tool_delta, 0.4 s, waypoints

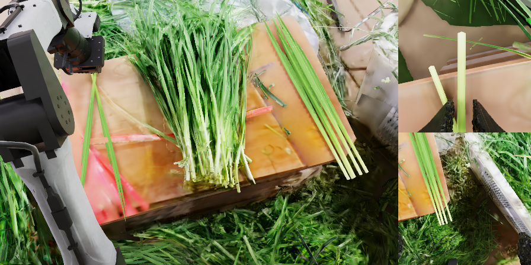R 279 379 262, 1 89 46, 100 0 -2, 94. L -307 671 505, 1 97 25, 100 -1 -1, 18. Camera 688, -9 89 44, 99 10 0

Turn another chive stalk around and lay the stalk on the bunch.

R500500500 L499499503500500500501
